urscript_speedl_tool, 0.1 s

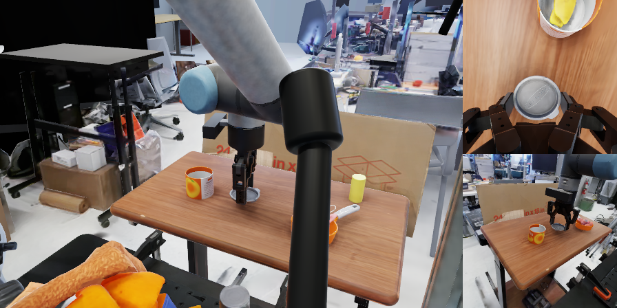R 30 403 694, 0 100 -1, 24 1 97, 62. Camera 446, 0 42 91, 100 0 0

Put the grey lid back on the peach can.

speedl(in_tool([0.139, 0.057, -0.103, 0.00, 0.00, 0.00]), a=5)
rq_move(105)
